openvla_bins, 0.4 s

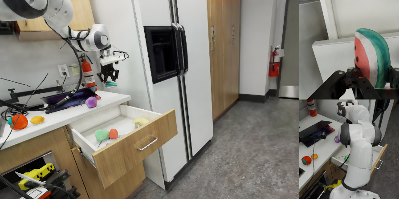R -250 -90 936, 7 91 41, -79 30 -54, 39. Camera 458, -15 -94 -29

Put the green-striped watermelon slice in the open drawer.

159 200 107 119 147 126 1
